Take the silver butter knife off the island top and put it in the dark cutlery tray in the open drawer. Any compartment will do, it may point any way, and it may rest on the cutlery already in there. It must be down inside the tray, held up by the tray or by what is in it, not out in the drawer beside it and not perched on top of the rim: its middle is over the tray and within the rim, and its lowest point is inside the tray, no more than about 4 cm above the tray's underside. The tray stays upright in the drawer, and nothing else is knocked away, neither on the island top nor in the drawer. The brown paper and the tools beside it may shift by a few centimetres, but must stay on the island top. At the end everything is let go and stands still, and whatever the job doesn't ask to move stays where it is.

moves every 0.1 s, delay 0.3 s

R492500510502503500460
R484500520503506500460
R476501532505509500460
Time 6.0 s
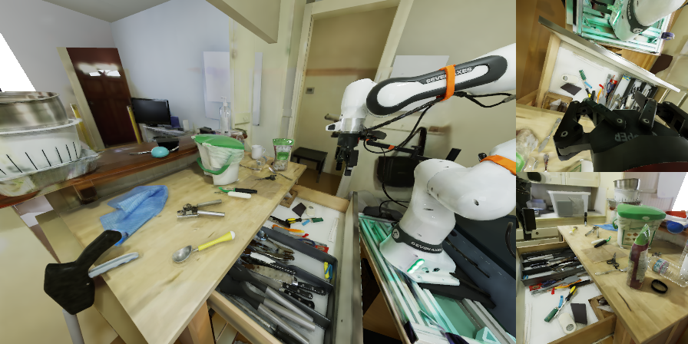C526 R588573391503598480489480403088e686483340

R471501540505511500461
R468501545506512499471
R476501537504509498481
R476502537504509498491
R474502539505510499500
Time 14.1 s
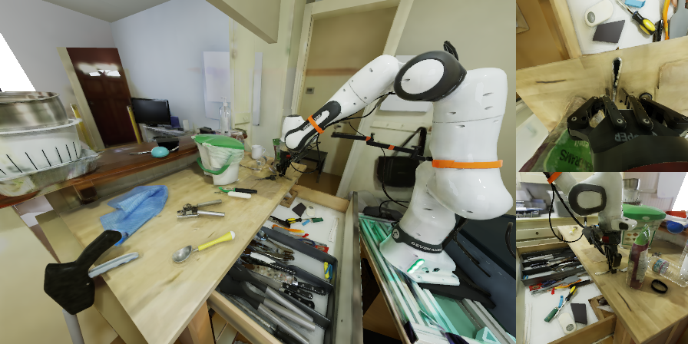C526 R537608455498599513435509424027e610484372

R500500500500500500493
R500500500500500500493
R500500500500500500493
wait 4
R500490500
R500480500
R501467495
R503458488
R505455477
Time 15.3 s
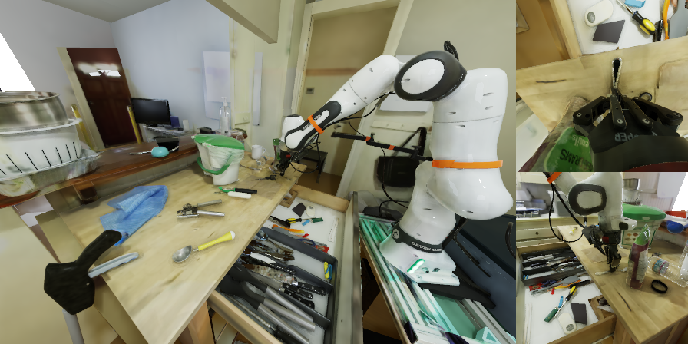C526 R537607455498599513435508424007e610483371

R508457469
R510471474
R511484483501501497493
R510494493501502497493
R509500500501502497493
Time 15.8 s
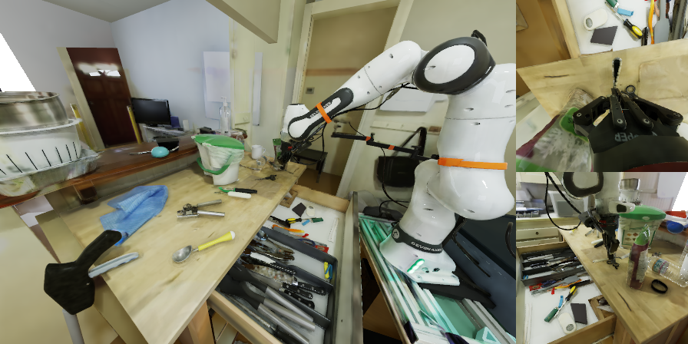C526 R535594449495599512437506423007e617479367

R507501502501502497493
R506500503501502497493
R504499502501502497493
R502499501
R500498501
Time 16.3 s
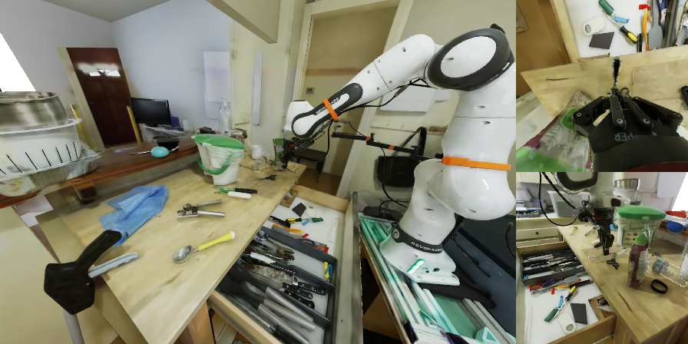C526 R537591446496599512437507423007e622477365

R499498501
R499498502
R499498502
R499499502
hold
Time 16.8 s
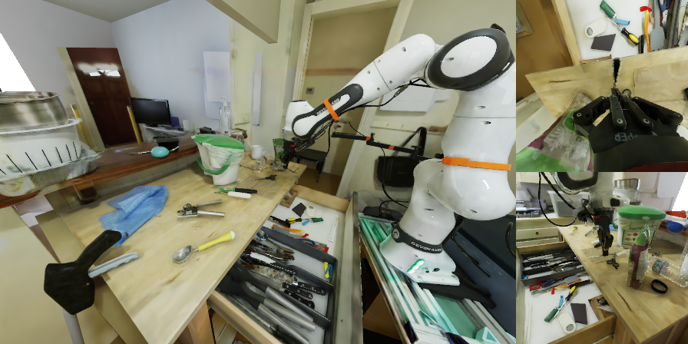C526 R538591446498599513436509424007e621477365

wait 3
R501500486
R503499472
R505499458
R508497448
R510496443
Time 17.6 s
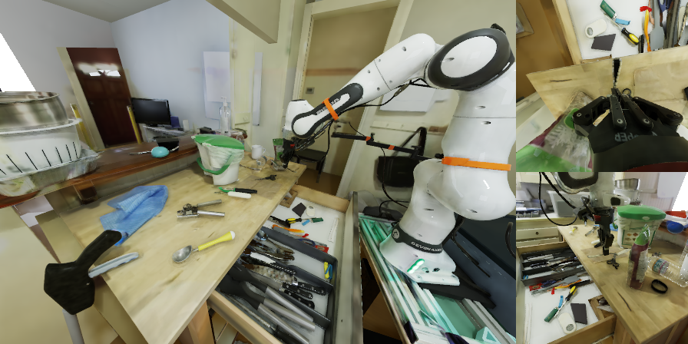C526 R538591445499599513436509424007e622477364

R510495455
R511496455498499502493
R512497454498499502493
R512498450
R511498458
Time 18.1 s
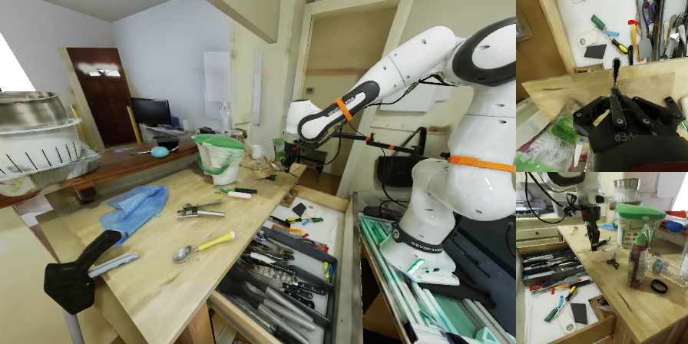C526 R539590430500599513436510424007e628474360

R511498456498499502493
R511499454
R512499450498499501493
R510499459
R510500458498499501493
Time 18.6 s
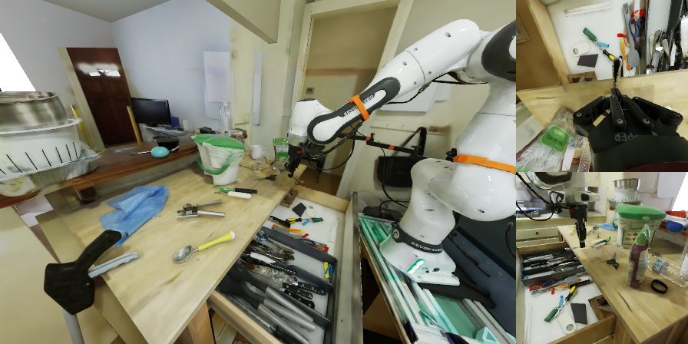C526 R541590416499599511437508423007e636473357

R511501456
R511502451
R510502459498500501493
R510503458
R511505457498499502493
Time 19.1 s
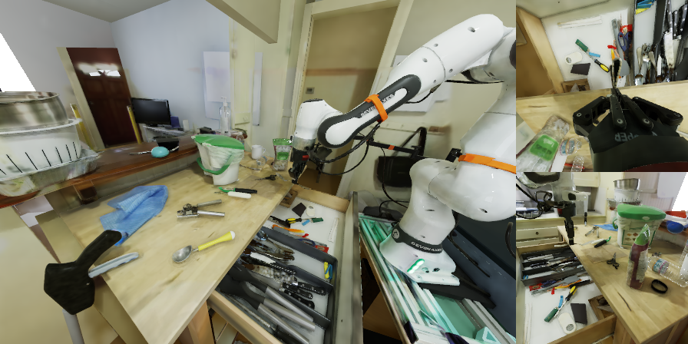C526 R543590401499600509438506422007e643472354

R511508452497499502493
R509506460497500502493
R508509459497500503493
R507513457497500503493
R506517452496500503493
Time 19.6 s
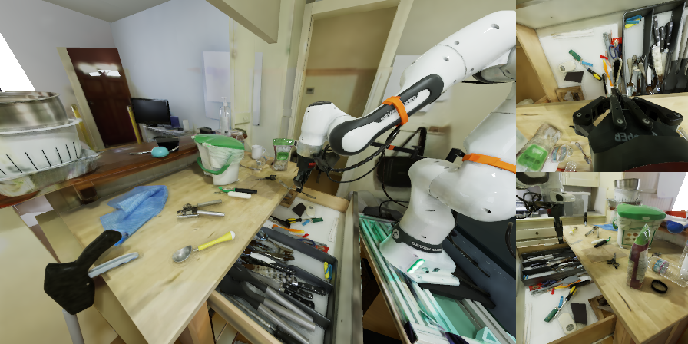C526 R546592386500600508440506421007e648472351

R504515461497501503493
R504519463497501504493
R503524465496501504493
R504530461496500504493
R503526469497501503493
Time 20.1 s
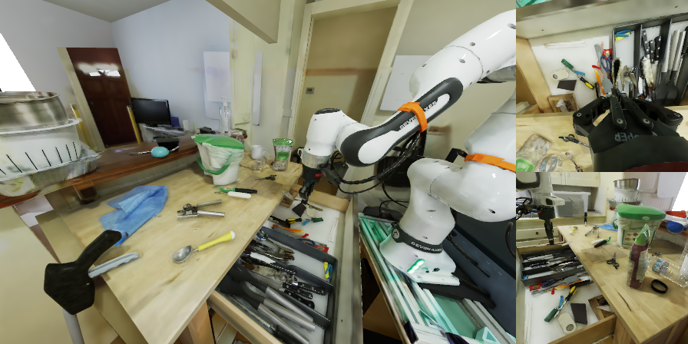C526 R548597372501600506441506420007e649472350

R502532472497501502493
R500537475497501502493
R500544474497501502493
R500537479497501502493
R500540482498502502493
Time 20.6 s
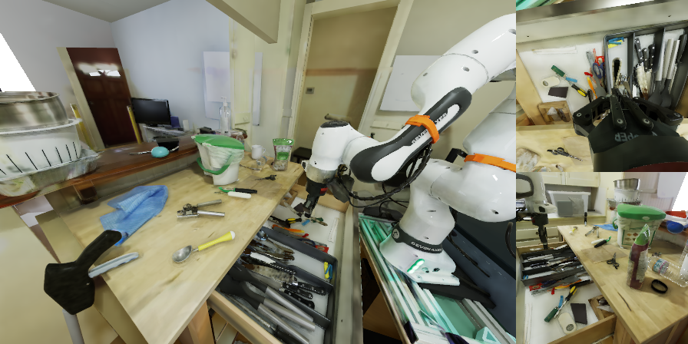C526 R550606362499600504442503419007e647472349

R499543484498502502493
R499548484498502502493
R499540487
R499542490
R498545492
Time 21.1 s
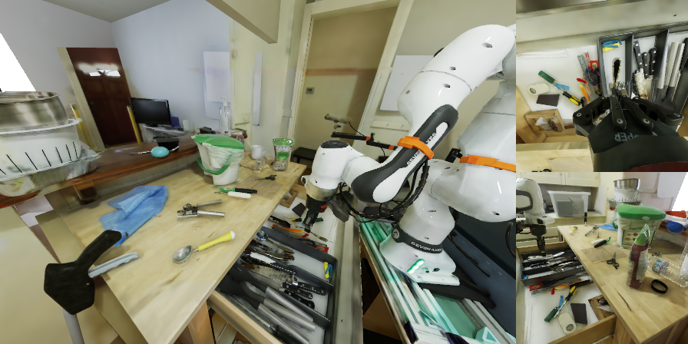C526 R551619356499600503442502419007e635472349

R498547493
R498541493
R497538495
R495533497
R494529499
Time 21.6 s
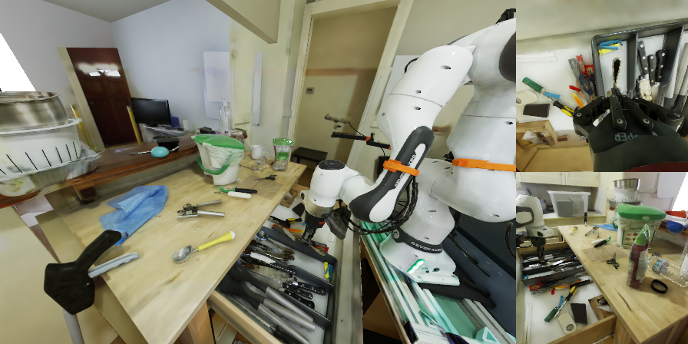C526 R552634353499600502441501419007e620476350

R495525500
R495522500
R496518499
R496516499
R496514499
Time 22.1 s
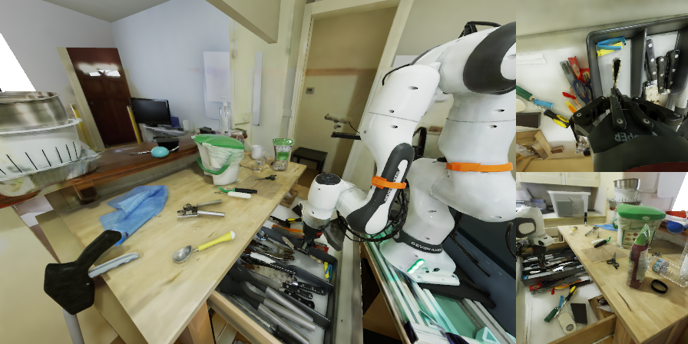C526 R552644352499600502441501419007e607481350

R496513499
R497513499
R497510500
R497508500
R497505500
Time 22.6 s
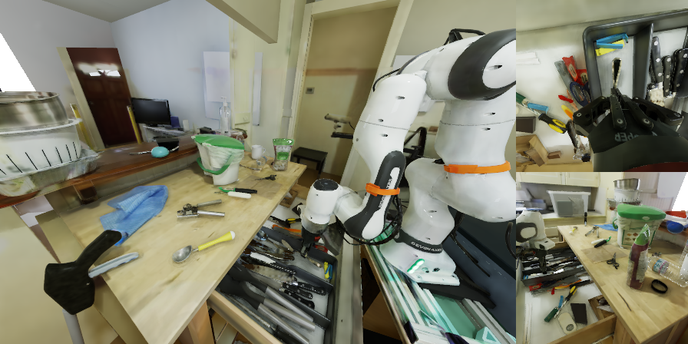C526 R552649351499600502441501419007e602484349

R497503500
R498502499
R498502499
R499502499
hold
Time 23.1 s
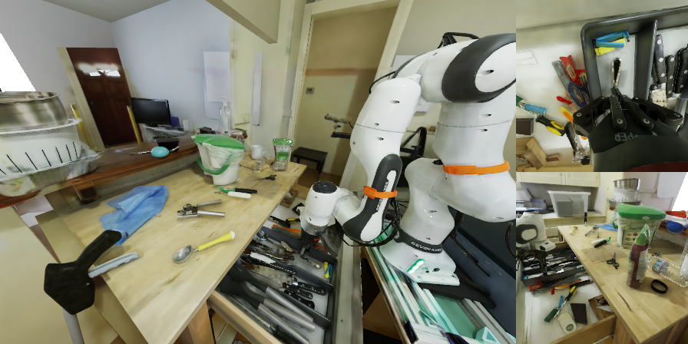C526 R551650352499600502441501419007e600486349

hold
hold
hold
R502499500
R502499500
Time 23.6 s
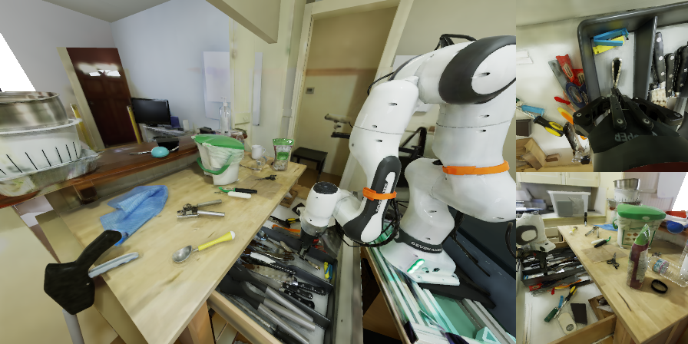C526 R551651351498600502441500419007e599486349

hold
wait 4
R500498500500500500521
R500498500500500500521
R500498500500500500520
R500498500500500500510
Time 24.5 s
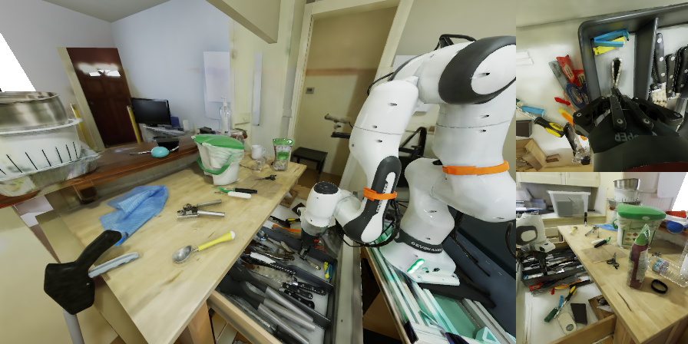C526 R551651351498600502441500419007e599486349

hold
hold
hold
hold
hold
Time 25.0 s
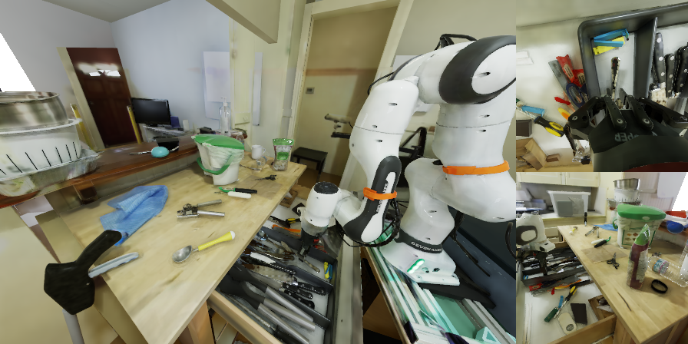C526 R551651351497600502441500419027e599486349

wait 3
R500487500
R500473500
R501450500
R501431500
R503423501
R505421501
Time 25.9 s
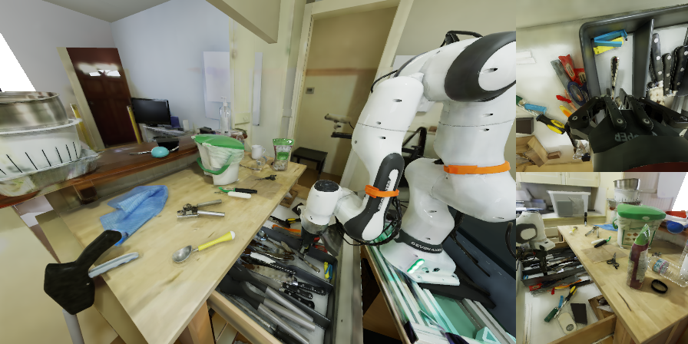C526 R551648351498600502441500419027e603484349

R507444501
R507467500
R507488500
R505499500
R503503500
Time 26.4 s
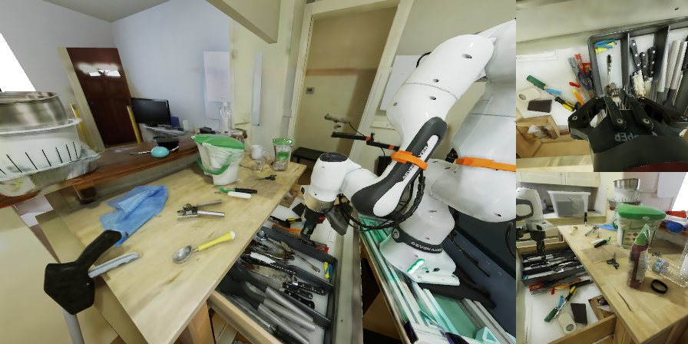C526 R549624351497600503440501420027e628474349

R500503500
R499502500
R499502500
R498501500
R498501500
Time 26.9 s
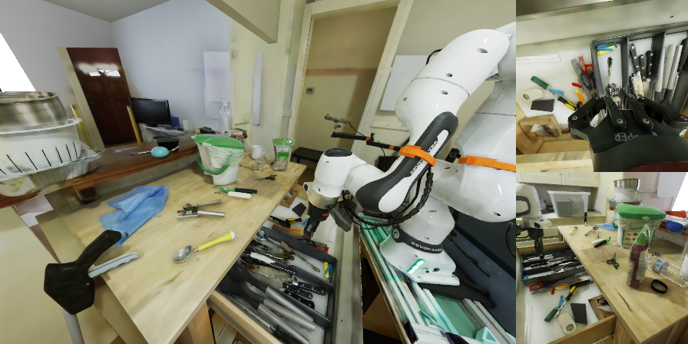C526 R551622351497600502440500420027e633473349

R498501500
R497501500
R497501500
R498500500
hold
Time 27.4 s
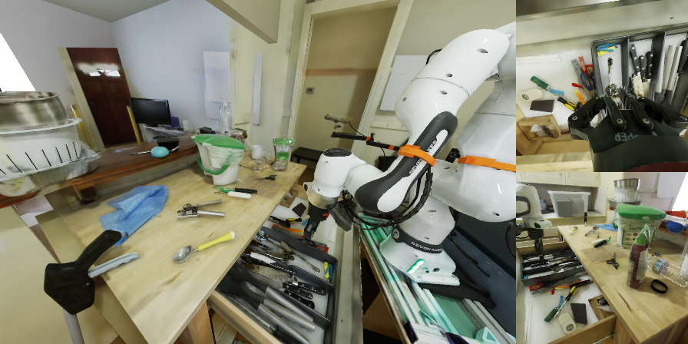C526 R552622351497600502441500419027e633473349

hold
hold
hold
hold
hold
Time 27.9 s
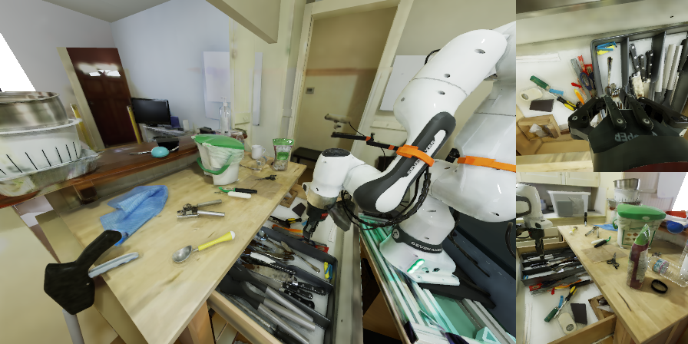C526 R551622351498600502441500419027e632473349

hold
hold
hold
hold
hold
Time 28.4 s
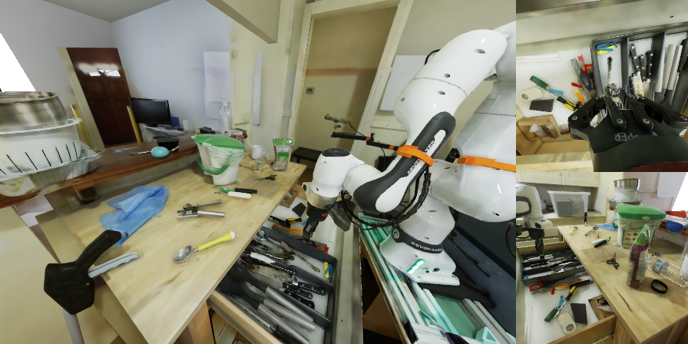C526 R551622351498600502441500419027e632473349

hold
hold
hold
hold
hold
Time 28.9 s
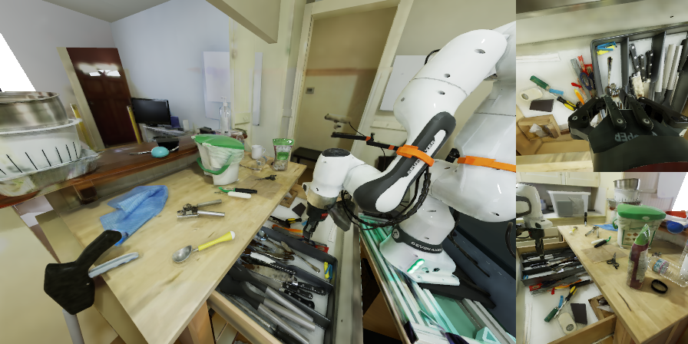C526 R551622351498600502441500419027e632473349

done
